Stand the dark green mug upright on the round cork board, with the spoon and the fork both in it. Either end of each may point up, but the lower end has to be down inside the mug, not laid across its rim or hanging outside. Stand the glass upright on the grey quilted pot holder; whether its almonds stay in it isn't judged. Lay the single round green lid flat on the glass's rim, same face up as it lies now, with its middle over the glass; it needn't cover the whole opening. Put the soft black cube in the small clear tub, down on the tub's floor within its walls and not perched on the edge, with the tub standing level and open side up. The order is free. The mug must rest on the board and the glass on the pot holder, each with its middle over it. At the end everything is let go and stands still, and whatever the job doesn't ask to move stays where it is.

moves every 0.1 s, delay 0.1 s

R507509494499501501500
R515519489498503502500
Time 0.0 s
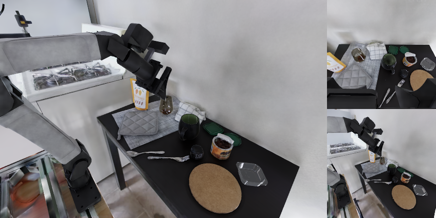C533 R498571384556565551567501426074

R528537478495504505500
R536555471492504509500
R540574466490503513500
R540580465490501515500
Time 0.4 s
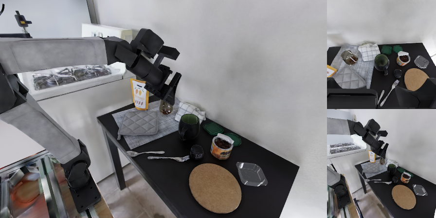C533 R508577377559567545560500420074

R539577467492500514500
R540571469493499512500
R536566477495498509500
R534561483496497507500
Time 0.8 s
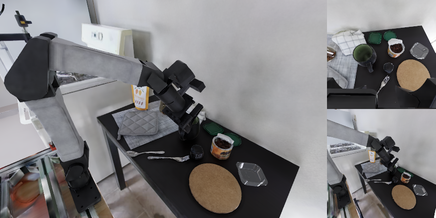C533 R522599365551579535555502416074

R529549494497496504500
R527540500499496502500
R522527504500496500500
R518519505500497499500
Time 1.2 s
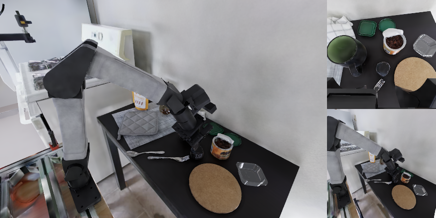C533 R530615362544584532556503417074

R511512502
R507509501
R503509500
R501510499
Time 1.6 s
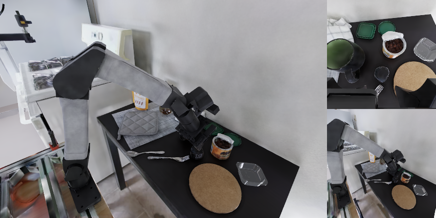C533 R533616363546582533556502417074

R500510499
R500511499
R499510499
R499506499
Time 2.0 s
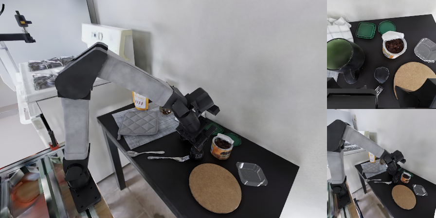C533 R534618363545583533557502418074

hold
hold
hold
hold
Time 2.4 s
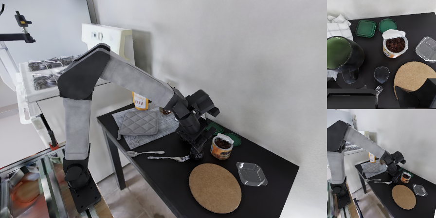C533 R534619363544583533558502418074

hold
R506508503
R513516506
R521527511
R525533514
R522531514
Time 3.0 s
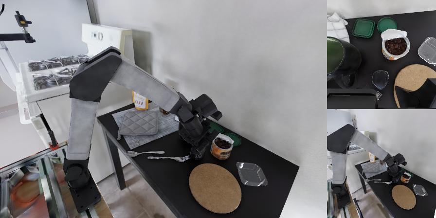C533 R538625364543584533558503418074

R519526512
R512516509501501497500
R507509508501501497500
R504503507501501498460
